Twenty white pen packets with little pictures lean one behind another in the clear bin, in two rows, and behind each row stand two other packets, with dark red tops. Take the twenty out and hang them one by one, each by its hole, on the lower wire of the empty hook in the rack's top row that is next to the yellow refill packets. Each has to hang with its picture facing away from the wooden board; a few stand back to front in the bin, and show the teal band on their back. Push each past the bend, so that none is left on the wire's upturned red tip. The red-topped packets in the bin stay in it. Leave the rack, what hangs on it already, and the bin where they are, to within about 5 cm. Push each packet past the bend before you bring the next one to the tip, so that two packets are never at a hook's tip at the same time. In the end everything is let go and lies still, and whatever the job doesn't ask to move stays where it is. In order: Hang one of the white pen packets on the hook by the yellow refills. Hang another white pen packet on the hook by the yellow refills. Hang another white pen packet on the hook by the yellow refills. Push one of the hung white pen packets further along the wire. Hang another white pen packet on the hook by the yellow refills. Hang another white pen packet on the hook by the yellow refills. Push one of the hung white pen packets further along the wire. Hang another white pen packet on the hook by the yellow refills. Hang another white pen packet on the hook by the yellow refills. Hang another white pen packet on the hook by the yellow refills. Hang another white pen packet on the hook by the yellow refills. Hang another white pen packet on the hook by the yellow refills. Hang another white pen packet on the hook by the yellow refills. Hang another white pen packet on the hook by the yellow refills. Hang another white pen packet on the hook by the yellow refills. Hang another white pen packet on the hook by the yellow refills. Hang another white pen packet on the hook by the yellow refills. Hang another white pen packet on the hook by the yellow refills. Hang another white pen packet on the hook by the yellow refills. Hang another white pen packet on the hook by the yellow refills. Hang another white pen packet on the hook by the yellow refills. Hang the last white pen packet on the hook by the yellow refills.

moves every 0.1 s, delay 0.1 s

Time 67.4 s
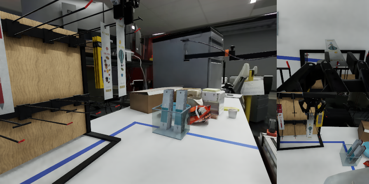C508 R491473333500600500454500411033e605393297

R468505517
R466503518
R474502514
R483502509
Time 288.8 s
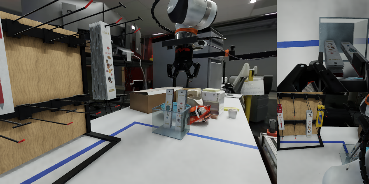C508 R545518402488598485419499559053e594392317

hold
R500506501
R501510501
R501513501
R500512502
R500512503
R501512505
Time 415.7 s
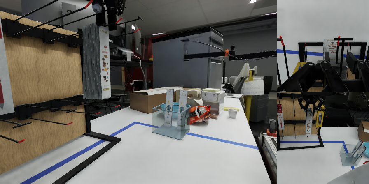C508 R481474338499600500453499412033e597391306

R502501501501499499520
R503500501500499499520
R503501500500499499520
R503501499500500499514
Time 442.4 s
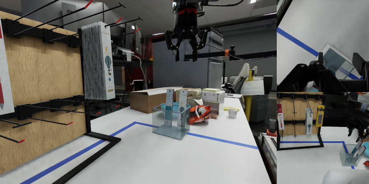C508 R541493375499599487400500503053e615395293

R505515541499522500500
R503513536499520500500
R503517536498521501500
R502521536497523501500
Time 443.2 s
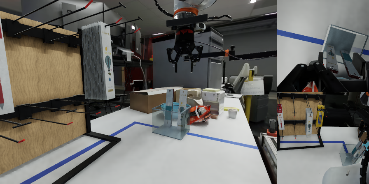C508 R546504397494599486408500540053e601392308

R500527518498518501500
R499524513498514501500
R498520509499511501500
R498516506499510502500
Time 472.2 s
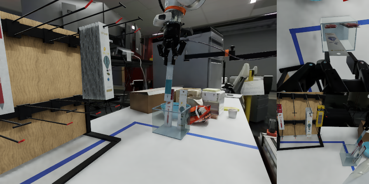C508 R535488413489599491571501430033e617397328

R505478457499517499490
R505485453499517499490
R506489449499519498490
R506491454498516498490
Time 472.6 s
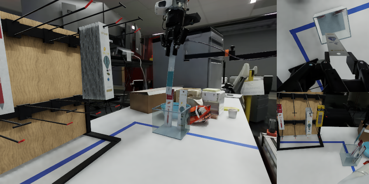C508 R535482404488599494558502418033e624398321

R505491452499516498490
R504491450499518498490
R504493456499515497490
R502492453499517497490
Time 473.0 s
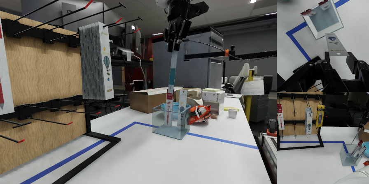C508 R534479391488599497540502408033e631400313

R500492451499519496490
R500494458498516497490
R496494455498517497490
R493494452497519497490
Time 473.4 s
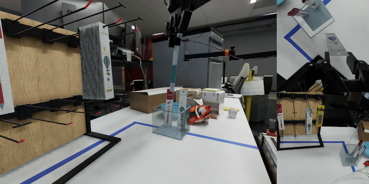C508 R532477381490600501524503403033e634402307

R494495457497516497490
R491494455497517497490
R488494454496519497490
R491496460496516497490
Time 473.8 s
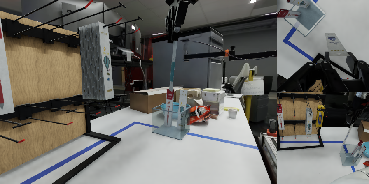C508 R527475370491600503506503400033e635402304

R488496459496517496490
R486496457496519496490
R488497463496517496490
R485497461496518495490
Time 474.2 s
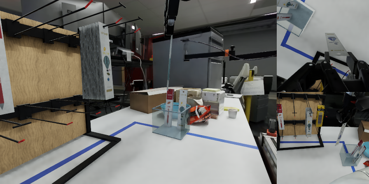C508 R522473360493600504488503401033e633402302

R483497459495520495490
R486497465495517495490
R484496463495518494490
R482494461495519494490
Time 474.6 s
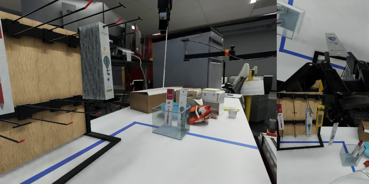C508 R517473352494600504472502404033e631401300

R484494466495516494490
R482495462495512494490
R482496461495509495490
R482497459496507495490
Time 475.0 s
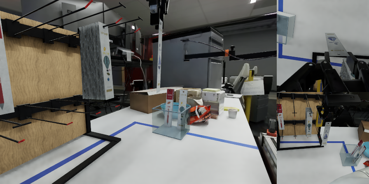C508 R510472342496600504457501410033e627399299

R487497465496505495490
R486497471496502496490
R485498476496501496490
R484498479496501496490e479492503
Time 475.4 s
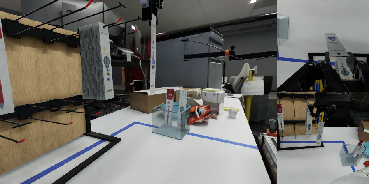C508 R506472336497600504454502411033e623397299

R484499480496500496490
R485499482496500497490
R487499485496500497490
R488499487496500497490
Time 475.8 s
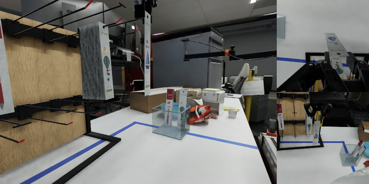C508 R503472333498600503454502411033e620396300

R488499487496500498490
R488499486496500498490
R489499486497500498490
R491499488497500498490
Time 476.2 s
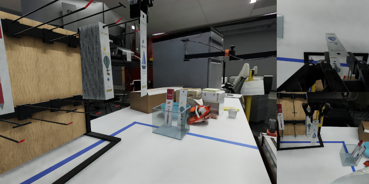C508 R500472332498600503454502411033e617395300

R493499489497501498490
R495499490497501498490
R496498490497500499490
R496498490497500499490
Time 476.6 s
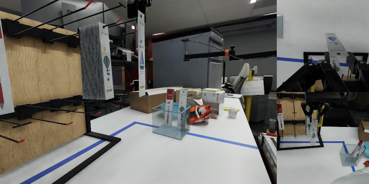C508 R499472332499600503453502412033e616395300

R497498491497500499490
R499499493
R501500496
R503500497
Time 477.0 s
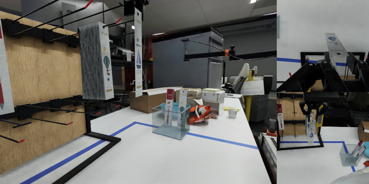C508 R498472330498600501453500412033e615394301

R504499498
R503499499
R502499499
hold
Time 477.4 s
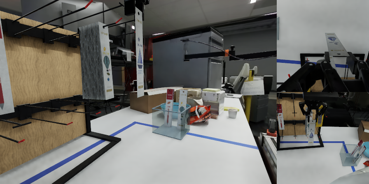C508 R498472329500600500453500411033e615394301

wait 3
R498500502
R495501504
R492501505
R489501507
R487502508
R485502509
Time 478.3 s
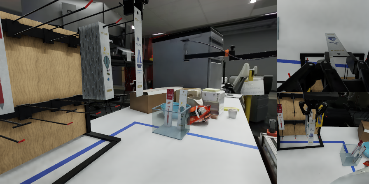C508 R497471330500600500453500412033e614394301

R485502509
R484502510
R484502510
R484502511
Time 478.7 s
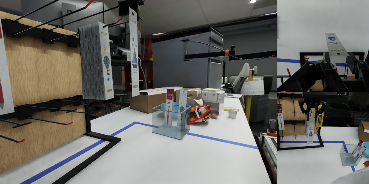C508 R495472331500600499453499412033e611393302

R486502510
R486502510
R486502511
R487502510
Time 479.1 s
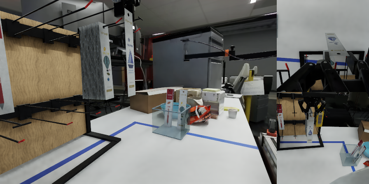C508 R492472332501600499453499412033e608392303

R487502511
R487502512
R488502511
R489503511
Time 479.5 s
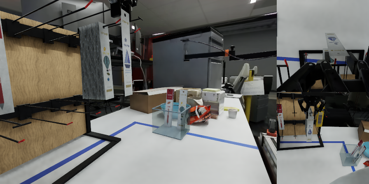C508 R490471332501600498452499412033e606392304

R491503510
R492503509
R493502509
R493502509502498501490
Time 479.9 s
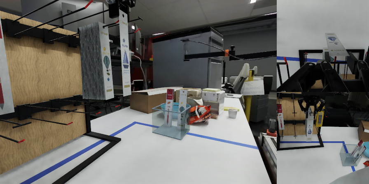C508 R489472333501600498452499412033e605392304

R494502508
R496502507
R497501506
R497501506
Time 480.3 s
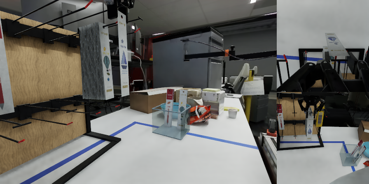C508 R489472333501600499453499412033e605392304

R504501503
R511501499
R516501496
R521501494
R524501492
R522501492
R522501491
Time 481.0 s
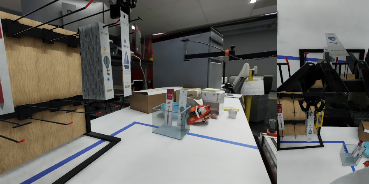C508 R491472333500600499453499412033e607392304

R521502490
R521502490
R522502489
R522502489
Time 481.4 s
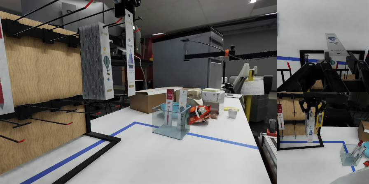C508 R493472332500600499454499411033e610393303

R520502490
R518502491
R516502491
R514502492
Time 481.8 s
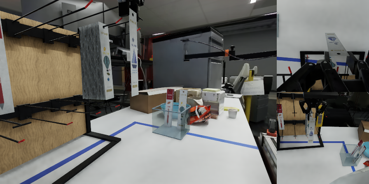C508 R495472331499600500454500411033e612393302

R513502492
R513502492
R512501493
R509500494
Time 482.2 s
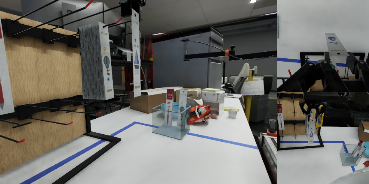C508 R497472330500600500454500411033e613394301

R505500496
R502500498
hold
hold
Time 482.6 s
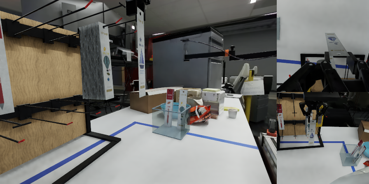C508 R499472329500600500454500411033e615394301

R498500500
R498500500
R498500500
R498500500
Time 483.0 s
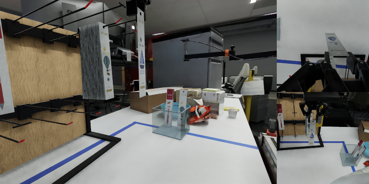C508 R499472329500600500454500411033e616394301

R498500500
R498500500
R498500500
R498500500
R498499500
R498499500
R498498500
R498498500
R498498500
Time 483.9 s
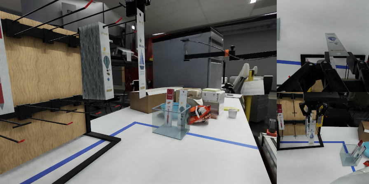C508 R499472329500600500454500411033e615394301

hold
hold
hold
hold
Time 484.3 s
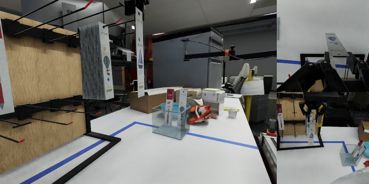C508 R498472329500600500454500411033e614394301

hold
R498500501
R495500503
R492500504
R490501506
R489501506
R488501507
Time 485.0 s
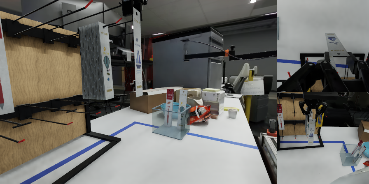C508 R496472330501600499453500412033e612394302

R487501507
R487500508
R487500509
R487500509
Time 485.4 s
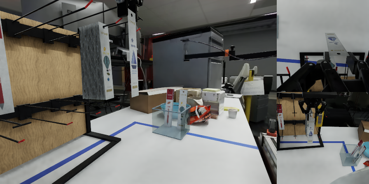C508 R494472331501600499453500412033e610393303

R489501508
R489501508
R489501509
R490501508
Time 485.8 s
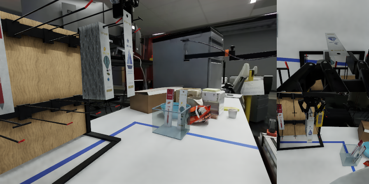C508 R491472332502600498453499412033e606392304

R490501509
R490501510
R491500509
R492500509502499502490
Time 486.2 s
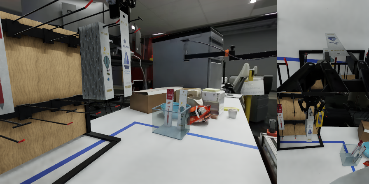C508 R490472333502600498453499412033e605392304

R494501508502499502490
R495501507502499502490
R496501507502499502490
R496501507502499502490
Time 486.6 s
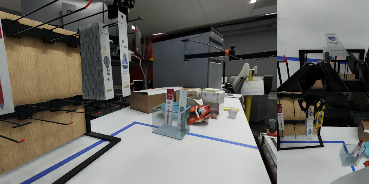C508 R489472333502600498453499412033e604392305

R496501507502499502490
R497501506
R497501506
R497501506
R504501503
R511501499
R516501496
R521501494
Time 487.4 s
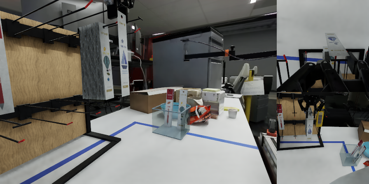C508 R489472333501600498453499412033e605392304

R523501492
R521501493
R520502492
R519503492
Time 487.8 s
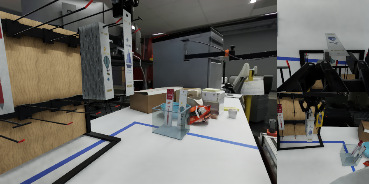C508 R492471332500600499453499412033e608392303

R518503492
R518503491
R519502491
R517502491
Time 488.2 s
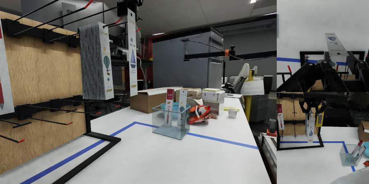C508 R494471331500600499453499412033e611393302

R515502492
R513502493
R512503493
R511503494
